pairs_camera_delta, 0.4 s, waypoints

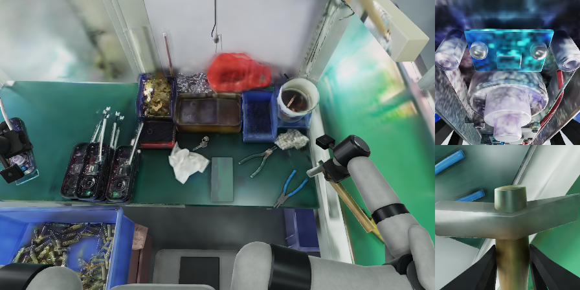R 373 101 826, -1 46 89, 89 -39 22, 30. L -642 17 811, -18 15 97, -87 43 -23, 72. Camera 1108, 0 -46 -89

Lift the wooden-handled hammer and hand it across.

R: position x=+4 y=-5 z=-7 rotation rx=+0.4 ry=+1.1 rz=+0.2 grip=-30 | L: position x=-12 y=+36 z=+78 rotation rx=-0.6 ry=+1.2 rz=-1.0 grip=-41
